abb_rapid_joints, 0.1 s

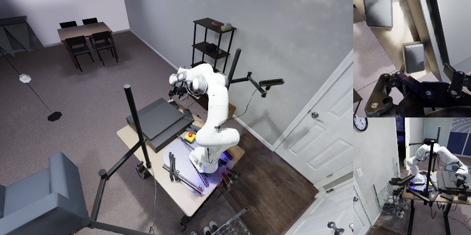R joints 140 37 17 -97 4 135 -5, 250 641 136, -20 14 -97, -89 39 24, 87. Camera -542 -226 1141, 47 49 -73, 73 -68 0
MoveAbsJ [140.2,37.0,16.8,-97.4,4.4,134.6,-5.3], vmax, fine, tool0;
g_MoveTo 87.3;

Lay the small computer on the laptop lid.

MoveAbsJ [143.1,47.9,13.3,-83.8,9.3,127.2,-12.4], vmax, fine, tool0;
g_MoveTo 87.1;
